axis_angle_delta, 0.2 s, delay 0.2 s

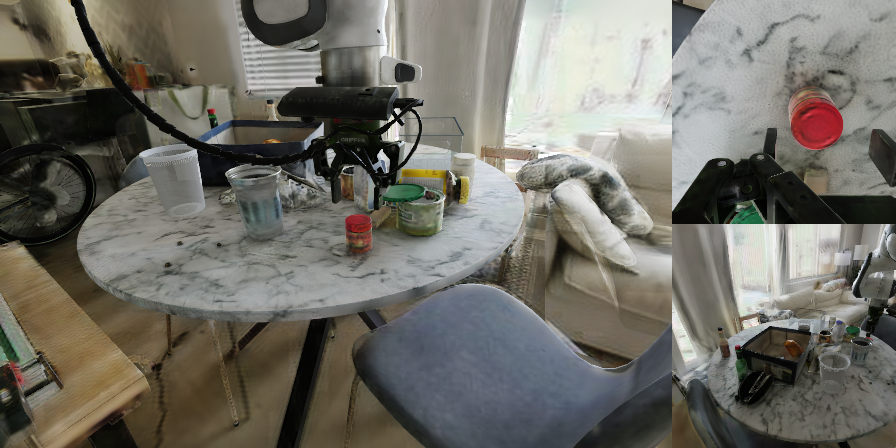R 484 -383 86, 0 0 -100, -16 99 0, 70. Camera 84 -662 289, 70 57 -44, 61 -79 -5

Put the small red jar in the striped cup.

position: 0.1 0.0 -2.0; rotation: 0.67 -0.72 0.18 0.1; gripper: 7.0
